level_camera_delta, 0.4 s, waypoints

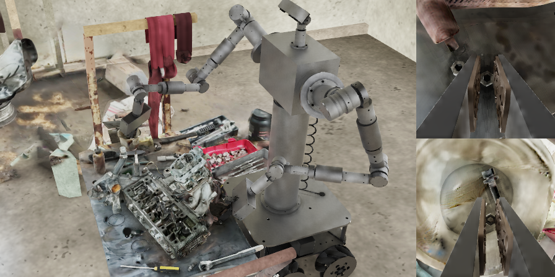R -355 1228 1834, -23 91 35, 63 -14 77, 7. L 59 1300 1357, -64 76 2, 3 0 100, 10. Camera 1317, 0 56 83, 100 0 0

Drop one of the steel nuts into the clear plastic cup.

R500500500500500499521 L504488500500500500490
